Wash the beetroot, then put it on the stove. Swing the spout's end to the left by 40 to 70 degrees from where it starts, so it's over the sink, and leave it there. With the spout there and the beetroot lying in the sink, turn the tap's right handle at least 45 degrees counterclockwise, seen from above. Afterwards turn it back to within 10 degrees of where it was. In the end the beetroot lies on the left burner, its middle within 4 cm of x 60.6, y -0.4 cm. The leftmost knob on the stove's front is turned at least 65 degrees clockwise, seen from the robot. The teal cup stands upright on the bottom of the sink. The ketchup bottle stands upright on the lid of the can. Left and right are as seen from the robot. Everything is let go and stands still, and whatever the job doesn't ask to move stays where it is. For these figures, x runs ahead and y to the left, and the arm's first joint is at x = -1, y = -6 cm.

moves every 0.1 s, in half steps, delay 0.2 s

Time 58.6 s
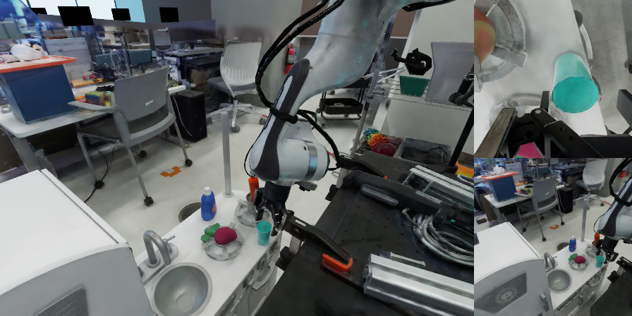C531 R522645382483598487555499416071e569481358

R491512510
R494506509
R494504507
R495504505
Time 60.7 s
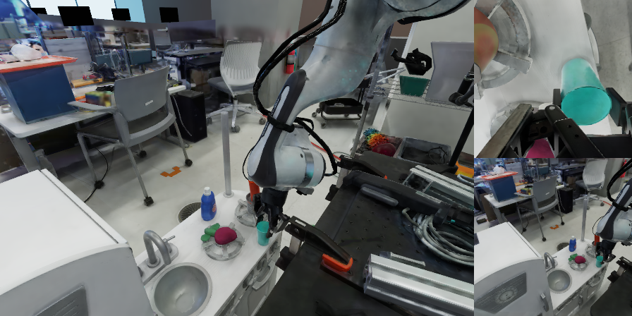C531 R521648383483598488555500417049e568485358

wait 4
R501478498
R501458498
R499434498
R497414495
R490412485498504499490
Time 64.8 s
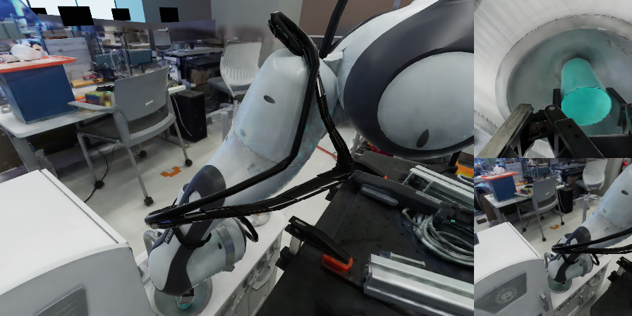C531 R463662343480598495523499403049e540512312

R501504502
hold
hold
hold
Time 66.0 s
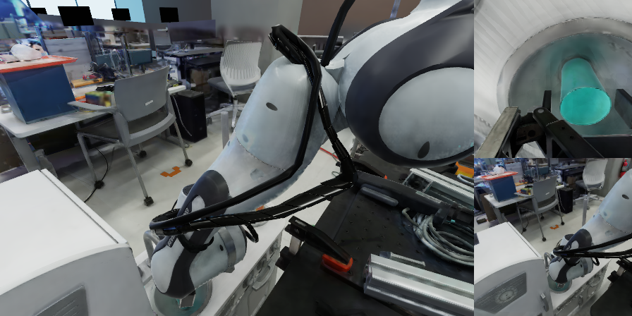C531 R463663343480598495522500402067e541513312

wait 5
R504478501
R508456500
R519420505
R526388505
R549370511
R571360515
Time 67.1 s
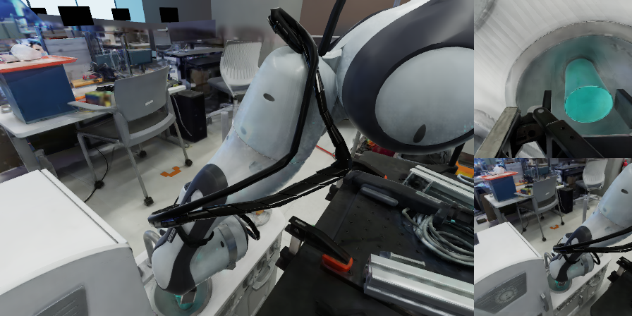C531 R464660345480598497521501402067e540509314

R591368516494500498500
R603378517493504496500
R605402511491514495500
R602422506489522495500
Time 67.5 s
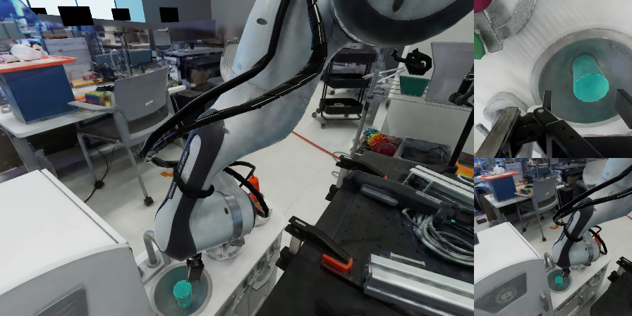C531 R472643351479598496520501402067e539489322

R599448500486536492500
R596470499484548492500
R599486502480564490500
R603494503476576489500
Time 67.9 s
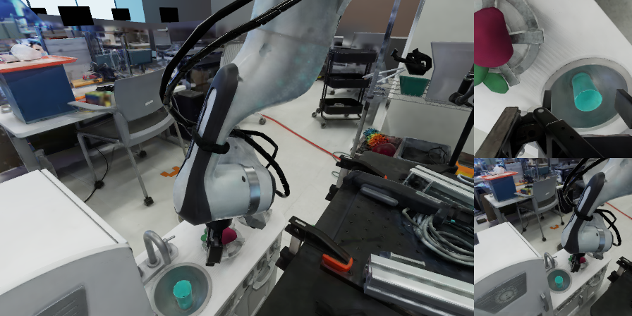C531 R485637354482598493505494400067e543478330

R598496505476578489500
R591496508476576489500
R578492504477568492500
R565490499477560494500
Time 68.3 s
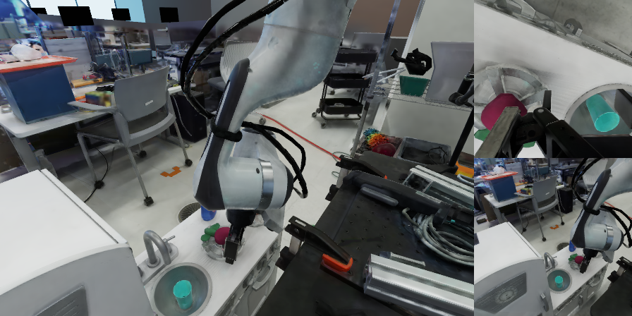C531 R501640357485598489468484407067e546476336

R549486494481550495500
R539484494483542495500
R523482490486532498500
R515480490490524499500
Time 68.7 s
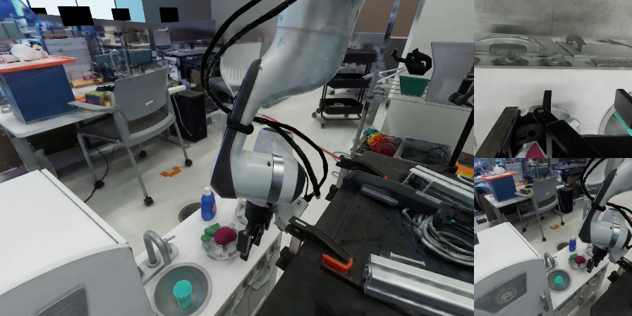C531 R511642359485598485444479420067e550476341

R507480488494516500500
R501478488494510500500
R499478487496508501500
R499478489496506501500
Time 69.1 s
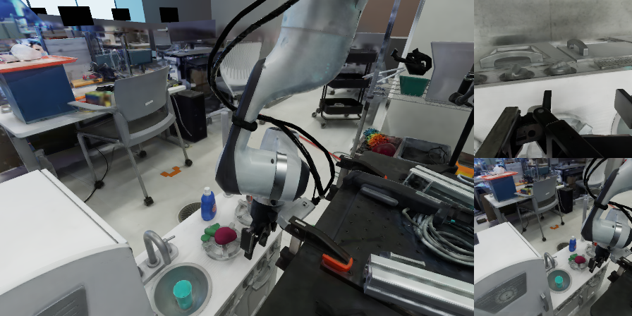C531 R513642359485597483438477425067e551476342

R499478489496506501500
R499480489496506501500
R499482489
R500486494
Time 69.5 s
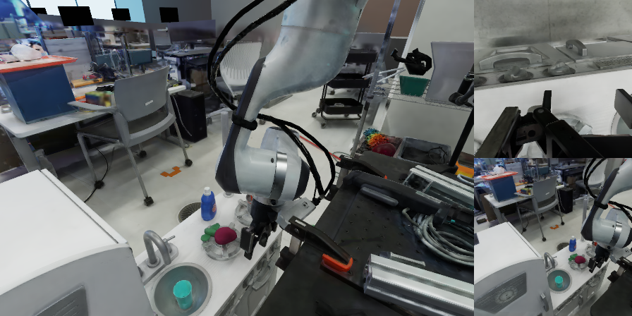C531 R513641359484597483437477426067e551476342

R501492496
hold
hold
R500504500
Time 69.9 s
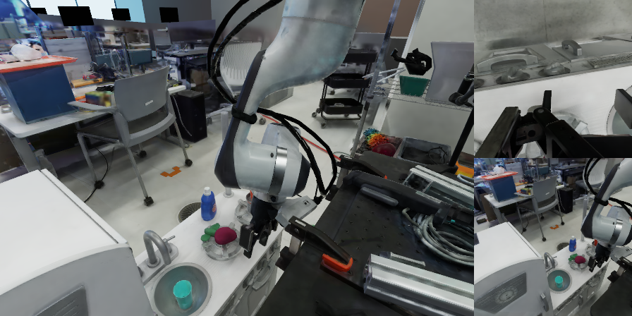C531 R513639357484597482435476428067e551473342

R500504500
R499504502
R499504502
R499504502
R499504502
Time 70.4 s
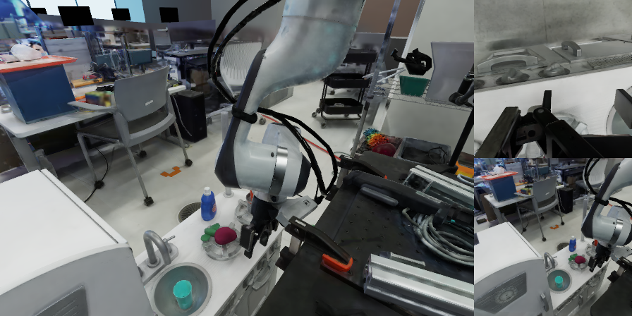C531 R513639357484597482435475428067e551473342

R499504502
R499504502
R502520501502500501460
R507536498502500501460
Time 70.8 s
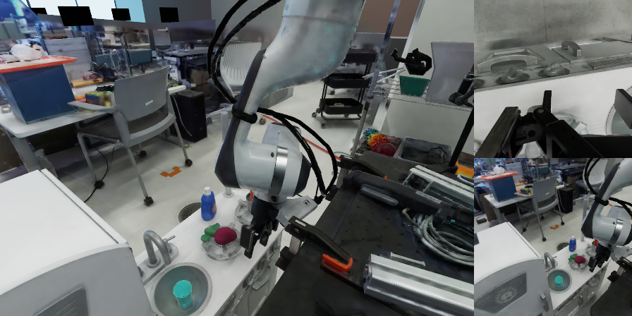C531 R513639357484597482436475427067e551473342

R511560497502500501460
R515582498502502501460
R511594505503502503460
R508598510505504503465
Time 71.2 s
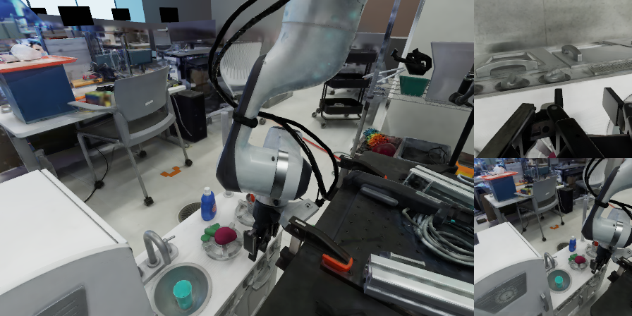C531 R514642356485597480437475427041e551476342

R500594516507504506474
R492590523509504506483
R488578524509504506493
R485570525509504506500
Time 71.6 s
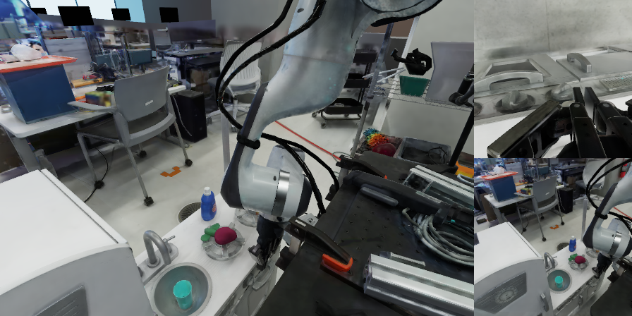C531 R517655355484597480437475427000e553488344

R486562523509504506500
R486556521509504505500
R489548520507504504500
R491538518507504504500
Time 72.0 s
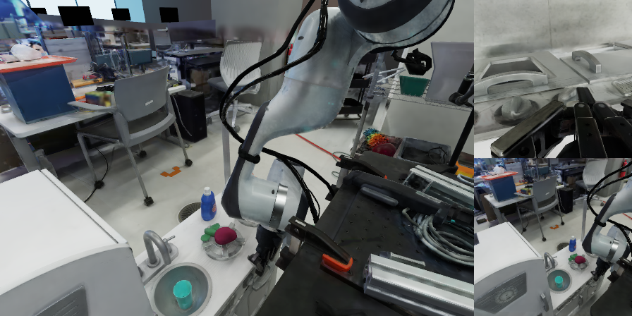C531 R516662356482597482437474427000e554496345

R492528516507502504500
R494520515506502502500
R496514514
R496512514
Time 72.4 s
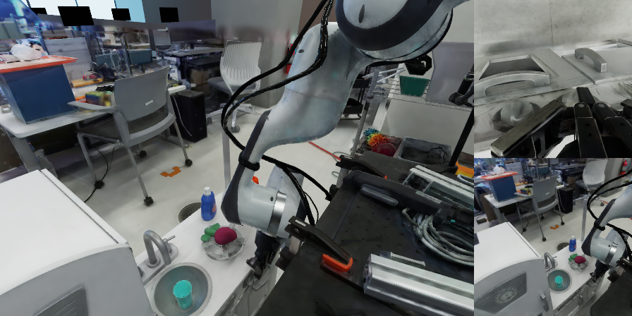C531 R515666356481597483436474427000e555500344

R499512512
R499512510
R500510506
R499506502
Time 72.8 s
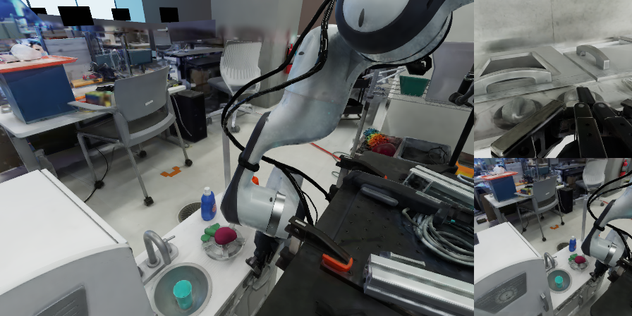C531 R515666358480597485436475427000e555501344

hold
hold
hold
hold
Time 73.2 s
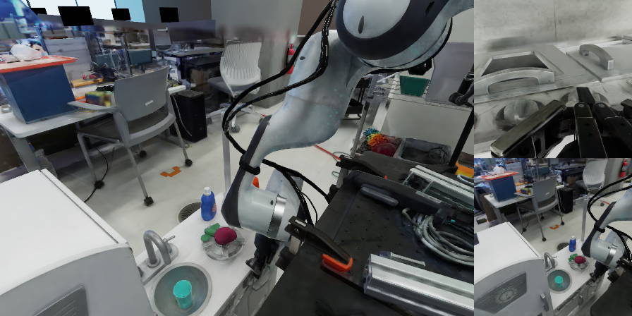C531 R515668358480597485436476427000e556503344

hold
hold
hold
hold
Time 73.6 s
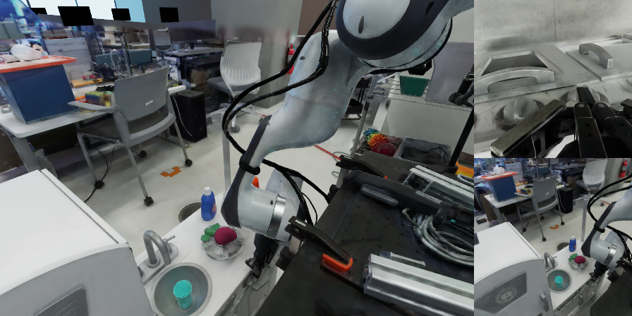C531 R515668358480597485436476427000e556503344

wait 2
R500506500
R500516500501500502500
R500522500
R500526500
R499530502
R499530504
R497528503
R497528503
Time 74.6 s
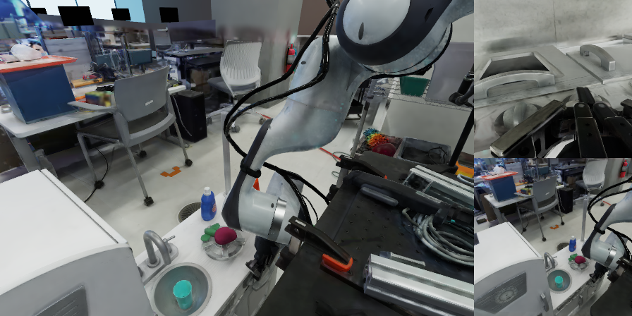C531 R515670358480597486435476428000e556505344

R495528503
R495530503
R495530503
R494530500
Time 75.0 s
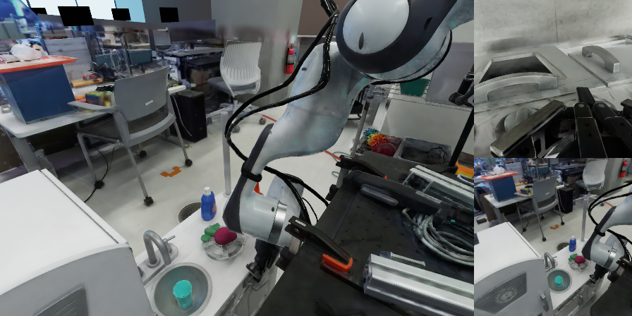C531 R515672358480597486435476428000e557508344

R494528498
R495526497
R505520491
R516514488
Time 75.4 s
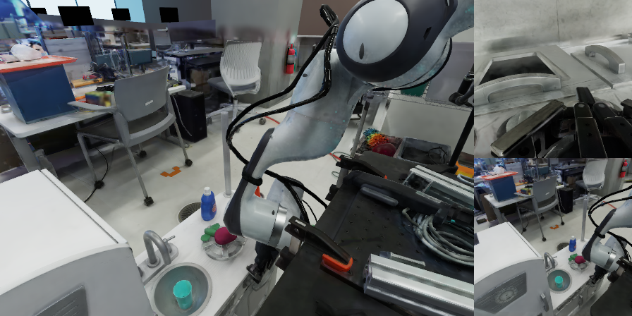C531 R515674359479597487435476428000e558510343

R520506487498496499500
R522498487496496499500e499490504
R517482492497496497500e491474504
R512466493497496497500
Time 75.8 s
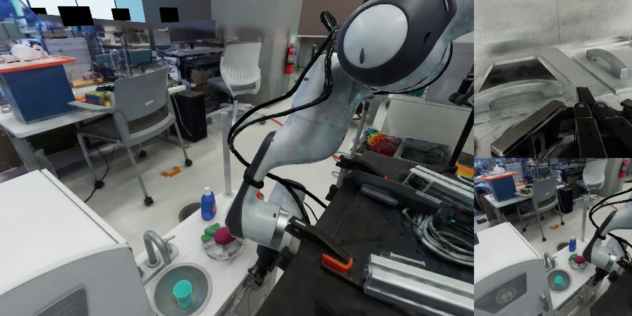C531 R517676357480597486435476428000e558511343

R509456496495496497500
R509448498495496495500
R509452498495496495500
R510460492495498495500
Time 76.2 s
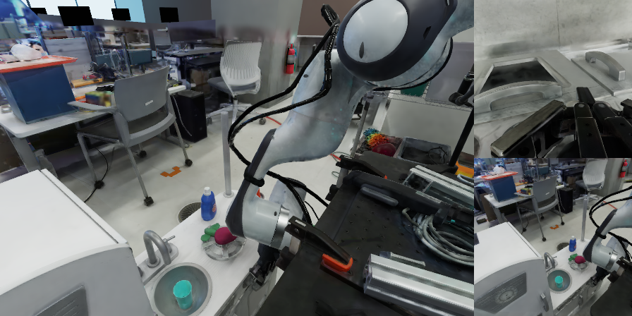C531 R517673357480597486436476427000e558508344

R509472488495498497500
R510480486495498497500
R509486488495500497500
R509486490495500497500
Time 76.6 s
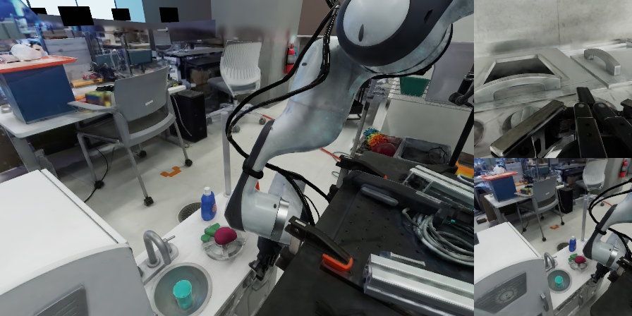C531 R517670358481597485436477427000e557505345

R508488492
R504488493
R501490496
R501494496
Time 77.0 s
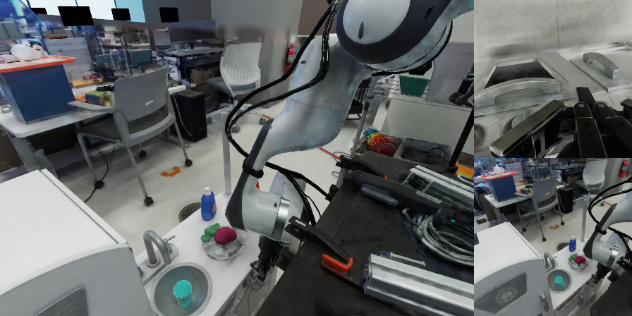C531 R518669357482597484436476427000e556503344

hold
hold
hold
hold
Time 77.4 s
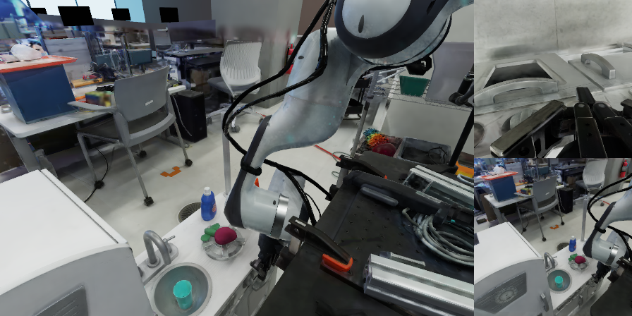C531 R519668356483597483436476427000e555502344

hold
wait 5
R496482501500500500540
R493464502500500500540
R487430501498500499540
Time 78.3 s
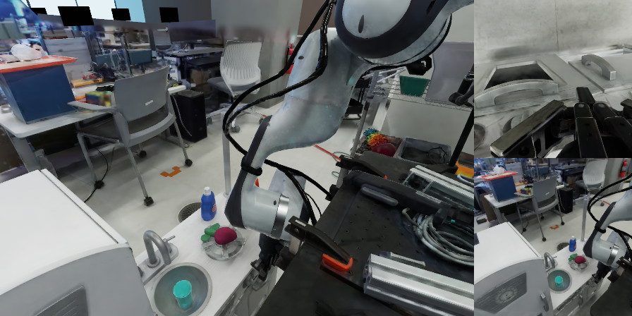C531 R519668356483597483436476427002e555501344

R486398498497500497540
R483382495497500497540
R485376494497498497540
R492388492499498496540
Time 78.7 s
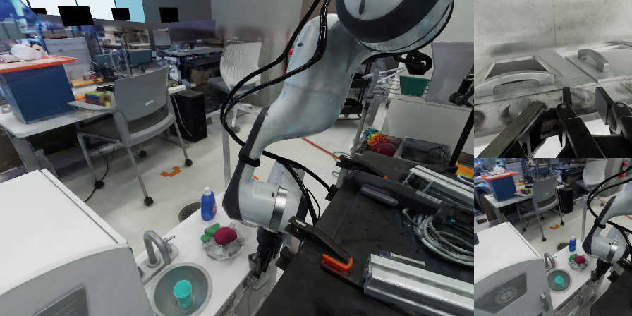C531 R516659358482597483436475427039e553494344

R499404489499500496540
R507430488499500496532
R509450488499500496523
R511470490499500496514
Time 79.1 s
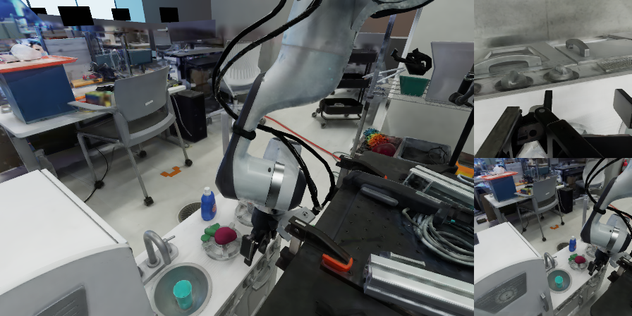C531 R512646358482597483437475427074e552481344

R510482492499500496506
R508488494
R505490495
R503490497
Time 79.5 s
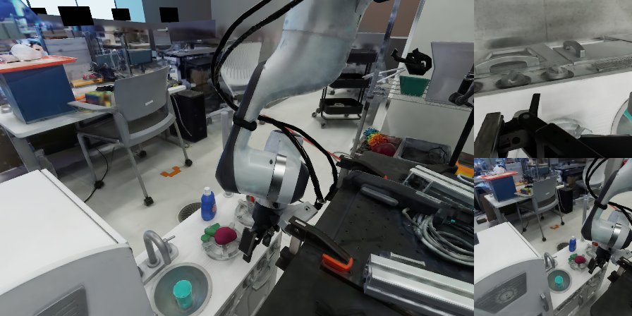C531 R514643357483597482436475427088e552477343

R501490496
R499490498
R499492498
R501494498
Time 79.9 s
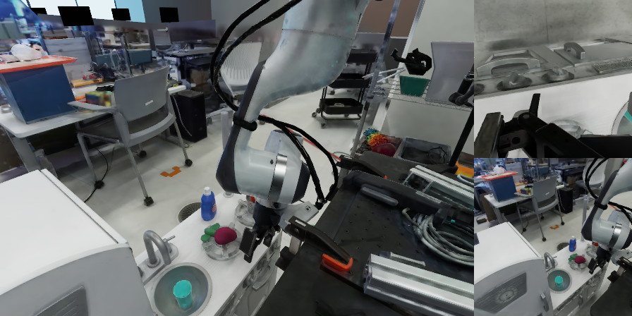C531 R514643357483597482436476427088e551477343

hold
hold
hold
hold
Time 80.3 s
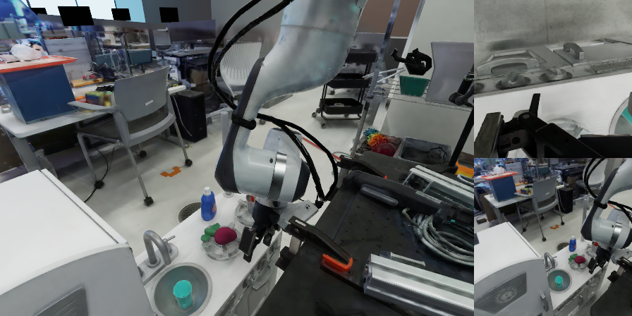C531 R514641357484597482436476427088e551476342

hold
hold
hold
hold
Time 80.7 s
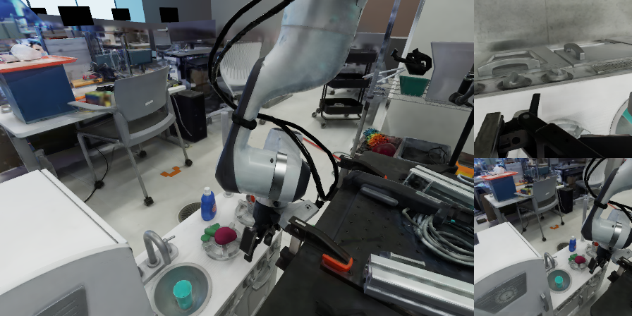C531 R514642357484597482436476427088e551475342

hold
hold
hold
hold
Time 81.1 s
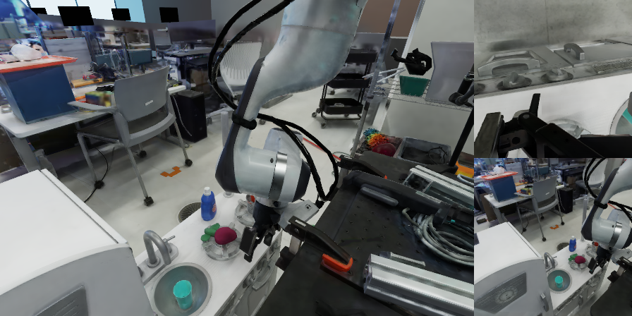C531 R514642357484597482436476427088e551475342

hold
hold
hold
hold
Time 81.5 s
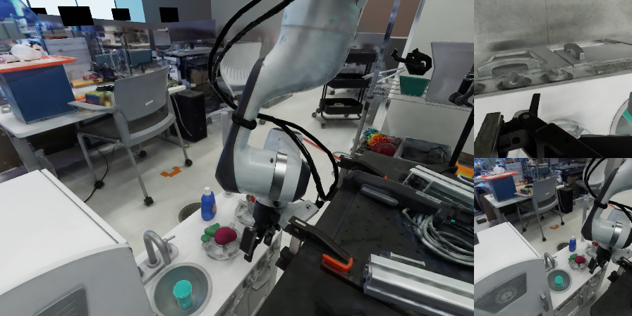C531 R514642357484597482436476427088e551475342

done
